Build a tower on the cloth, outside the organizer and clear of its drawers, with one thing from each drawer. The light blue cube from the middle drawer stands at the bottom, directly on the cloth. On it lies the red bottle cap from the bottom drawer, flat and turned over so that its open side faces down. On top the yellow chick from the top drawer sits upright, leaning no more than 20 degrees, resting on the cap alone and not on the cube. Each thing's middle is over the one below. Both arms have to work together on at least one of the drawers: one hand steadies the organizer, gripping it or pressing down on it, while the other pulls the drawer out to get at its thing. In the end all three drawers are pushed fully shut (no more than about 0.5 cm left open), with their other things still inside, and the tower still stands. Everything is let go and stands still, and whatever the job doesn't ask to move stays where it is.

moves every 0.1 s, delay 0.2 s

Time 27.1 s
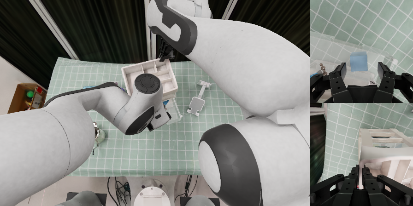C568 R514653369474596492528500404005e548562259 L501682308500600500415500448058e443548235

L504514506
L504515507
L504513509
L504513510
L504513510
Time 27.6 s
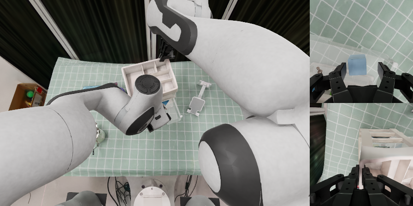C568 R514653369474596492528500404005e548562259 L501685307500600498415499448058e443549237

L504511510
L504509509
L505507509
L505505509
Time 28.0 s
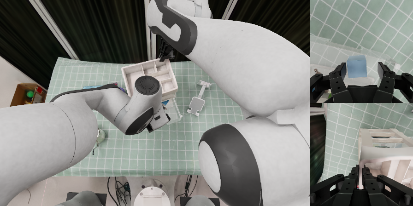C568 R514653369474596492528500404005e548562259 L501687307500600498414499449058e443549239

L505504510
L505504510
L505504508
L505504505
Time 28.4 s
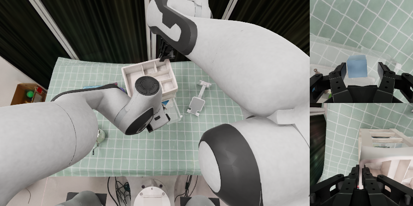C568 R514653369474596492528500404005e548562259 L501687307500600499414499449058e443550240

L505502503
L503501501
hold
L500498499
